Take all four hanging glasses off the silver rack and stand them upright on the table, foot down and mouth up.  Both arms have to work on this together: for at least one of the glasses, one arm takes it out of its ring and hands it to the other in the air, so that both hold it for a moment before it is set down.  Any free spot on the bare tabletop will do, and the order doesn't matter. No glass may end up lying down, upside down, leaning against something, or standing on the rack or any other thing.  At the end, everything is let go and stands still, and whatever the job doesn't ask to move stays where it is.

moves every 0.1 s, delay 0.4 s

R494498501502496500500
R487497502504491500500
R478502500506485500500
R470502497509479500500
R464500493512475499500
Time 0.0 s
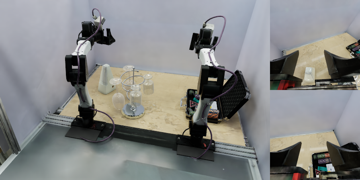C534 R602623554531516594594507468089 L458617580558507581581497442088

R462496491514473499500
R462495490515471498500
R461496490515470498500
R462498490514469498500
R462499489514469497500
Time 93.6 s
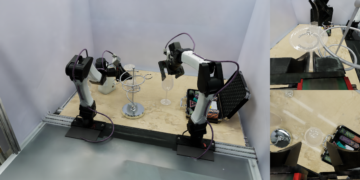C534 R552666534483576563596499527088 L493664539600497503503506400010

R495467519511510516500 L493496520
R494459523513512520500 L493497523499502501491
R493452525515513523500 L492500526497502501491
R493450528516514525500 L495497529492499500491
R491449529516514526500 L497496531487496500491
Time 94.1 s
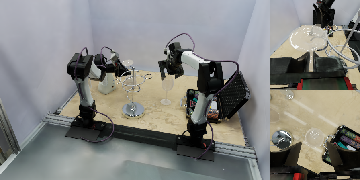C534 R551666534482575563597501526088 L491660544600496503503508400010

R490451529516513526500 L501487534483494499491
R489453528515512526500 L502480538480493498491
R492458524514509522500 L502483535480492498491
R493461523513509521500 L502486536477492498491
R493463523513509521500 L503486536475492497491
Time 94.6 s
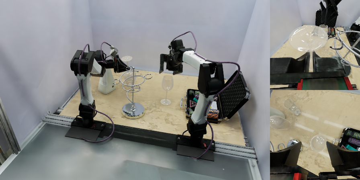C534 R548658541477564573597522511088 L490657556600496504504503400010

R494468521512509520500 L503485536477492497491
R492471521512509522500 L505482538476492496491
R491475521511509523500 L506481537475492496491
R493478518510507520500 L505486532478493496491
R494475520511508521500 L507485532477492496491
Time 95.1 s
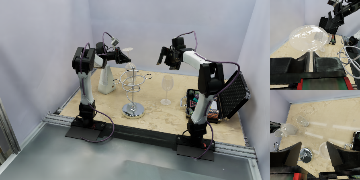C534 R544650547474552581591541503088 L491648566599494510509486401010

R493475522512509523500 L508485534475492495491
R495479518510507519500 L507489528479493496491
R494480520510508520500 L508488530478492495491
R493480522511509522500 L509489530476492494491
R492482524511510525500 L511485535474491492491
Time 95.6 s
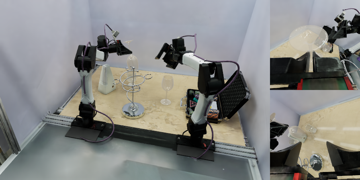C534 R541645553472537589579562499088 L493638580598493520516461409010

R491485524511510527500 L512484538473490491491
R493483523512511528500 L512488536472489491491
R495480522513511529500 L513490535472489490491
R496480520514511529500 L514493534473489489491
R498480519514510529500 L515494533474488489491
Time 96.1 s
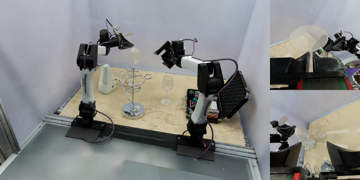C534 R538641558474523594562579498088 L496630591595492531520440423010

R499481517514510529500 L516497531475488488491
R500480516514510530500 L517498529476487487491
R502479518514510528500 L520496524479487485491
R504479519513509526500 L522494521482486483491
R506483521510507518500 L526496511484487481491
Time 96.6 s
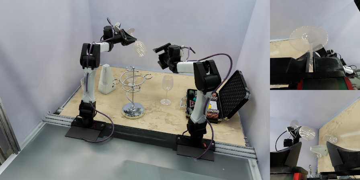C534 R535640564480509597538593499088 L500626601590493543520419444010

R507486522507504511500 L529497503486487480491
R506484517506503506500 L520498500492491484491
R505478512506502504500 L515505496493494487491
R506476508507502504500 L509502494497496489491
R507477506506502503500 L506500492498497490491
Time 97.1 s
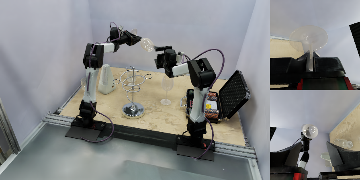C534 R534639570489496599511599505088 L509626608582494558513405472010

R507479506506502503500 L507499490500498492491
R507480506506502503500 L509494487501499492491
R506482505505501502500 L507489488503500493491
R504490504503501501500 L504488489504500494491
R503498503 L501487490505500495491
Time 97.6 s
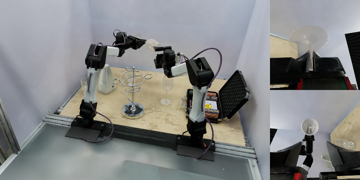C534 R533640573490496599508600505088 L517631607576493565503401486010

R501503502 L501489490504501495491
R499504501 L502490488504501495491
R499502500 L503489487504502495491
L502488488505501496491
L500485490505501496491
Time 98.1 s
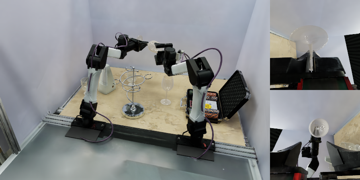C534 R534634574491490599505599511088 L521634605576494565500400491010

L499483491506501496491
L498483492506501496491
L498483492506500496491
L498483492506501496491
L498483492506500496491
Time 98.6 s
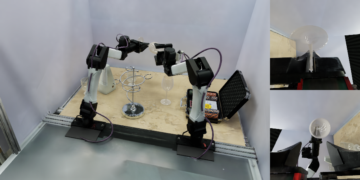C534 R534635574491490599505599510088 L522636604576495565499400494010

L498482493506501496491
L498483494505501497491
L499487496504500498491
L499494498
hold
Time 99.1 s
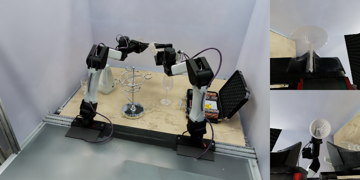C534 R534635574491490599505599510088 L522636603576493565498400492010

L501507502
L501509502
L501508502
L501508502
L501508502
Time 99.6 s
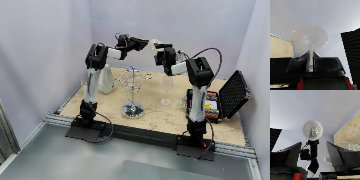C534 R534635574491490599505599510088 L521630602576487564495401486010

L501507502
L501507502
L501507502
L501506502
L501505502
L501504501
L501504501
L501503501
L501503501
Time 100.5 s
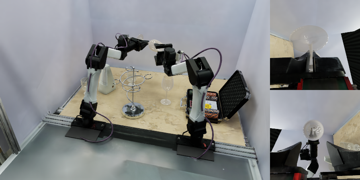C534 R534635574491491599506599510088 L521630602576488564495401487010

R504496504502502502500 L500503502
R508492508504504503500 L500503502
R508495518503506504500 L500503502
R508499526502507504500 L500503501
R506503524501506504500 L500503501
R504504522500503503500 L500503501
R502500519 L500503501
R501495519502500502500 L500502501
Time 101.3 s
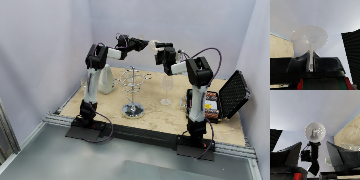C534 R535633576494489599505599511088 L522631601576489564495401488010

R499499517 L500502501
R498505515499498501500
R498505511
R498503510
R498502509500499501500
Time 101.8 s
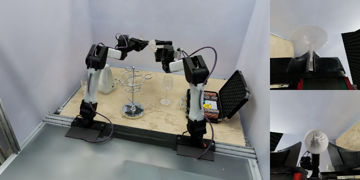C534 R536632584498488599504599513088 L522631602576489564495401488010

R499500511
R499500511501499502500
R499500508
R499500505
R499501504
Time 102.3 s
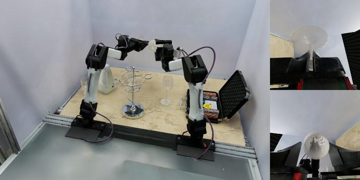C534 R536632587499488599504599512088 L521631602576489565496401488010

R499501503
R499501503
R498501503
R498501502
R498500501
hold
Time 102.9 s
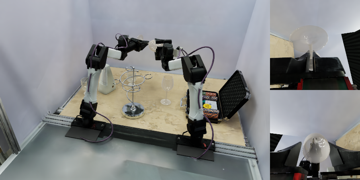C534 R536632589499488599504599512088 L521631602575489565496401488010

R500497499
R500498499
hold
hold
hold
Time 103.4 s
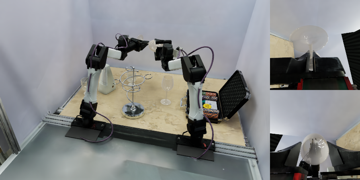C534 R536633590498488599503599512088 L521631602576489565496401488010

hold
hold
R500501500500500500474
R500500500500500500474
R500499499500500500481
R500497499501500500487
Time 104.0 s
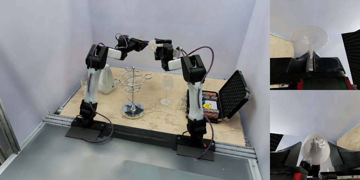C534 R536632590498487599502599513088 L521631602576489564496401488010

R500497499501500500487
R501497499501500500487
R501497499
R501497499
R500497499
R500497499
R500497499 L500502501499500500535
R500497499 L500502501499500500535
R500497499 L500501500499500500530
R500498499
R500497499
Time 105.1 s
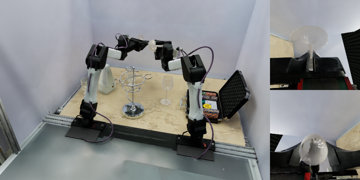C534 R536633590498488599502599512076 L521631602576488564495401487012

R500498499
R500498499
R500498499 L500498499501501499500
R500498499 L501496497502502499500
R499502499499499499490 L495496495502502499511
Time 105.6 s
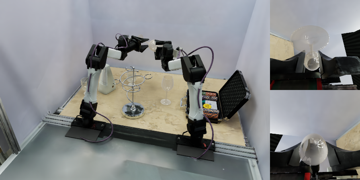C534 R536633590498488599502599512076 L521631602576489564496401488044

R497505500498499498490 L489496493503501499511
R498510499495498495490 L479497485503501498519
R500515498492499493490 L470493477504501498512
R504522496487498487490 L462483471505500497519
R510524493483499483490 L460474468507499496512
R515524489481499480490 L467470473507499496519
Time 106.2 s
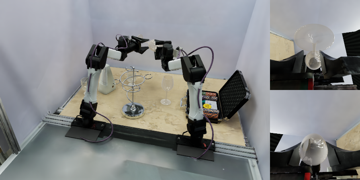C534 R535633590497488599503599513076 L521635601577491563497401490056

R516522486480499478490 L475474479507499496512
R516521485480499477490 L485478488506500497508
R514522485480498477490 L491484492504500497500
R516521486480499476490 L495485495504500498500
R519517486481500476490 L495484495504500497500
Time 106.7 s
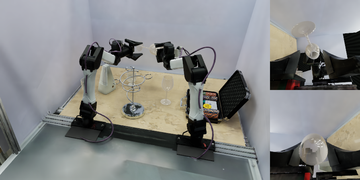C534 R537640589494502600519598499076 L509638593576494565498400492083

R520513485481500476490 L495483495504500497500
R520511484482500476490 L495483495504500497500
R519510483482499476490 L496484495504500498500
R520512482481499476490 L496485496504500498500
R521514482480499476490 L498490497
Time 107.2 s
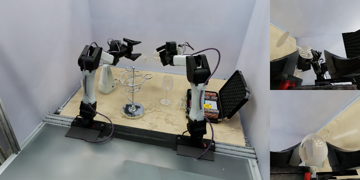C534 R542649585495523597542589481076 L508638592576493565498400492088

R522517483480499475490 L499498499
R522523484479499475490 L500504501
R522531484477499475490 L501506502
R521539485475499474490 L501505502
R521542484474498474490 L501505502
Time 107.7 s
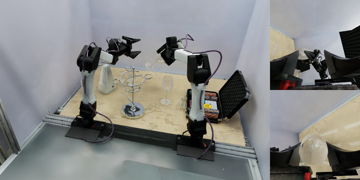C534 R547651581499541591567568470076 L507632590575488565495401487088

R520541482474498474490 L501504502
R521538481474497475490 L501504502
R521536481475497475490 L501504502
R521536481475497475490 L501504502
R519536483476497476490 L501504502
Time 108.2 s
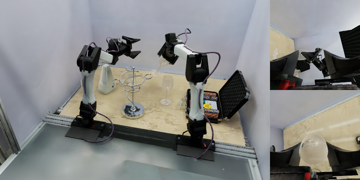C534 R552656578507556583583543464076 L506632590575487564495401487088

R517536485478498478490 L501504502
R511535492485499484490 L501504502
R507533495491500489490 L501504501
R504526496495501492490 L501504502
R502527494495501494490 L501504501
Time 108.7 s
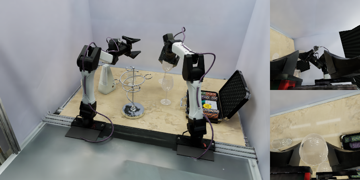C534 R557664576517569571592515463076 L506632590575487564495401487088

R502526492494501494490 L501503501
R501524491494501495490 L500503501
R501522490494501495490
R501520490494501495490
R501519489494501495490
